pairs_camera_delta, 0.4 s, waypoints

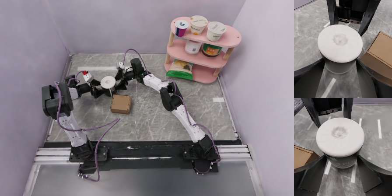R -211 -95 1068, -96 28 -2, -24 -80 55, 75. L -284 -72 1039, 85 -33 42, 51 70 -50, 73. Camera 949, 3 -51 -86

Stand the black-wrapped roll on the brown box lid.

R: position x=-1 y=-15 z=-34 rotation rx=-0.7 ry=+0.3 rz=-0.4 grip=-1 | L: position x=+2 y=-35 z=-52 rotation rx=+4.5 ry=+0.8 rz=+1.5 grip=-1
